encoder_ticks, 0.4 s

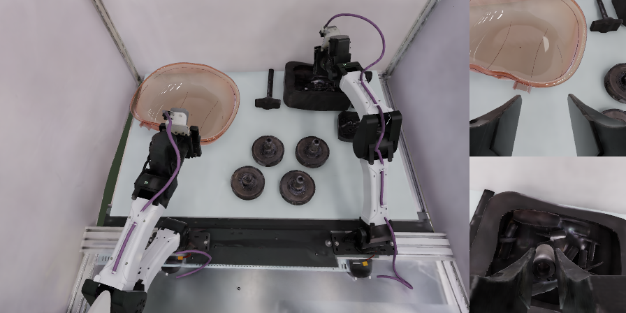R joints 8 139 129 -21 0 -1, 654 -207 167, 86 13 -50, 15 -99 1, 24. L joints -15 43 44 -21 -7 -2, 280 254 258, 94 -11 -33, -12 -99 0, 56. Camera -156 64 950, 46 6 -88, 2 -100 -6
2138,3625,3515,1812,2052,2042,24,1877,2536,2545,1813,1966,2020,56

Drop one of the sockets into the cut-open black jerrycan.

2115,3674,3460,1929,2049,2046,0,1877,2536,2545,1813,1966,2020,55
